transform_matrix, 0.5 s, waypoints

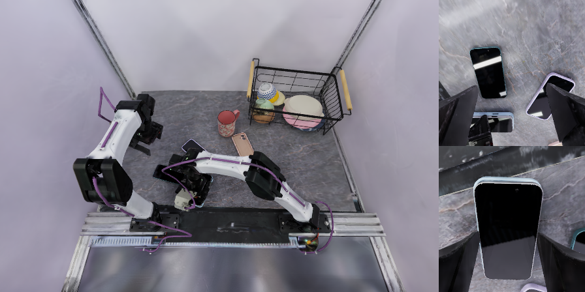R 133 133 33, -34 11 -93, 32 95 -1, 71. L 294 325 159, 10 34 -94, 95 -33 -2, 84. Camera -111 14 854, 50 3 -87, 1 -100 -3
right matrix: -0.884 0.322 -0.340 0.133 0.304 0.947 0.108 0.133 0.356 -0.008 -0.934 0.033; gripper: 0.071
left matrix: 0.311 0.945 0.096 0.294 0.883 -0.325 0.337 0.325 0.350 -0.020 -0.937 0.159; gripper: 0.084

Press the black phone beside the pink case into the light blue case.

right matrix: -0.878 0.325 -0.351 0.131 0.302 0.946 0.119 0.135 0.371 -0.002 -0.929 0.033; gripper: 0.031
left matrix: 0.313 0.945 0.097 0.294 0.883 -0.328 0.337 0.325 0.350 -0.020 -0.937 0.159; gripper: 0.085
